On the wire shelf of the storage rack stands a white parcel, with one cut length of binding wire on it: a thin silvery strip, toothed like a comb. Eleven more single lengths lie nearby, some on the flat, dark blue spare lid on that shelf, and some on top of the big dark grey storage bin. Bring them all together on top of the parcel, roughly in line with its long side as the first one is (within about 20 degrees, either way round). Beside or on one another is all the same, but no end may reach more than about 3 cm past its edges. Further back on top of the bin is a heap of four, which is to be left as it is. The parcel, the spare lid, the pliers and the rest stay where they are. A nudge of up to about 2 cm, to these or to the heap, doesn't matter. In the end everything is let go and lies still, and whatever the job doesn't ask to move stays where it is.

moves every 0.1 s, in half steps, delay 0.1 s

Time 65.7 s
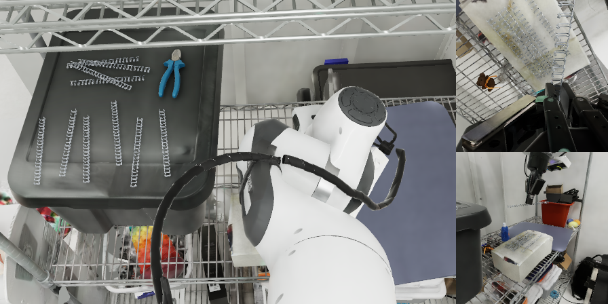C557 R519720365478597512449499414012e510608250

R491646516506422509490
R494626523507430507490
R498606530505438506490
R499584533507452505490
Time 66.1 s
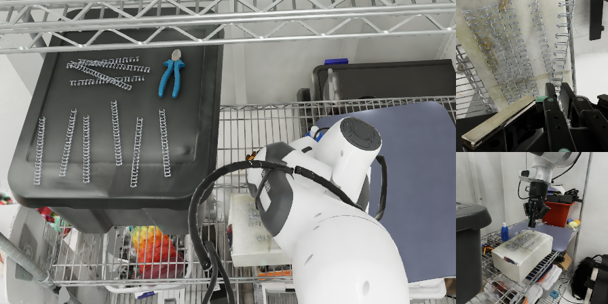C557 R518743361473596502482497402012e516616260

R500566534508464506490
R499550533508476506490
R498538530507484505490
R499524529507490505490
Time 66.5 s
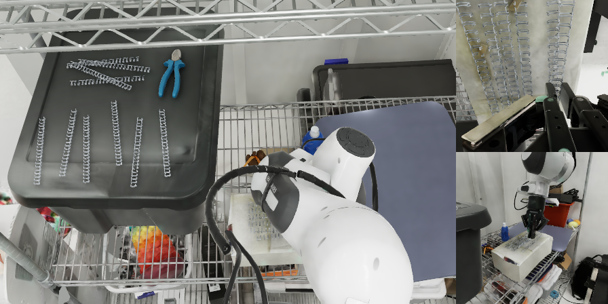C557 R519755362473596498498497400012e520622267

R498516528507492505490
R498506528507494505490
R497500525507494505490
R497498525505494503490
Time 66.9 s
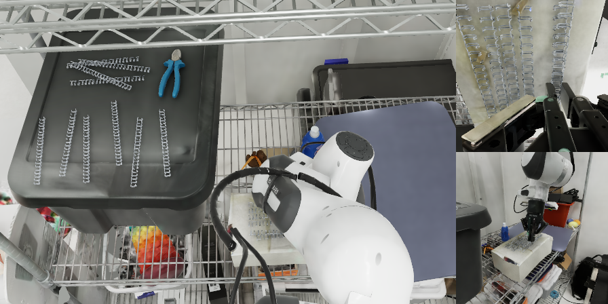C557 R519758362472596498499497400012e521624269

R497498525505494503490
R495498524505494503490
R495498524505494503490
R496498519505496503490
R499498512
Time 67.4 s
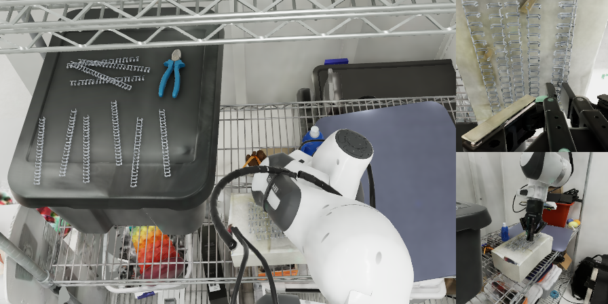C557 R518758364472596499501499400012e521625269

R501500506
hold
hold
hold
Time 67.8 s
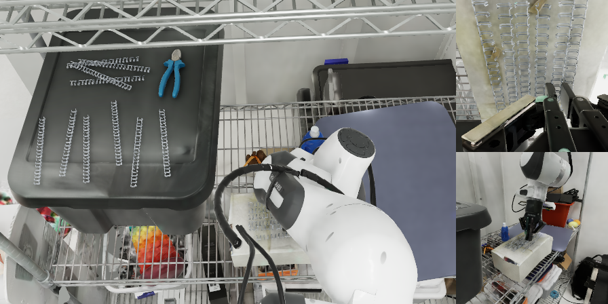C557 R519758365471596499502500400012e522626270

hold
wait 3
R501498498500500500520
R501498498500500500520
R501498498500500500520
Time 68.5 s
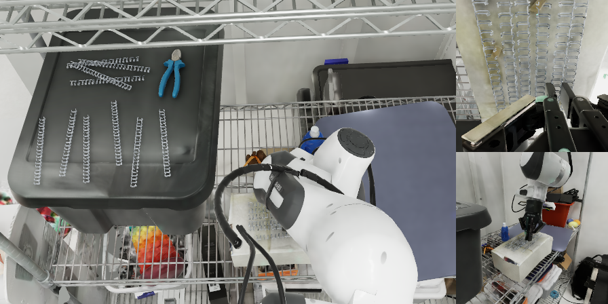C557 R518758365471596499502500400016e522626270

R501498498500500500511
hold
hold
hold
